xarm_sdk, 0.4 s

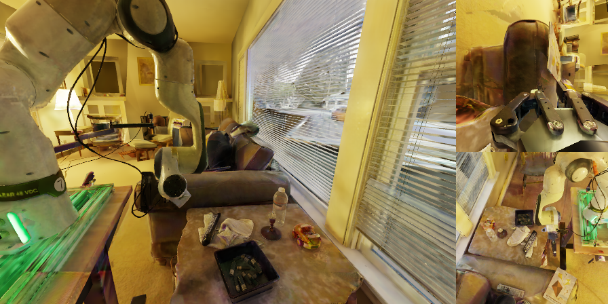R 271 322 180, -17 88 -45, 5 46 89, 31. Camera 357 -489 587, 24 93 -28, 97 -25 2
arm.set_servo_cartesian([271.1, 321.8, 180.3, 116.8, -7.0, -172.9])
arm.set_gripper_position(300)

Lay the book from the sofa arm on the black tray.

arm.set_servo_cartesian([261.3, 344.9, 188.7, 114.1, -1.5, -178.5])
arm.set_gripper_position(296)
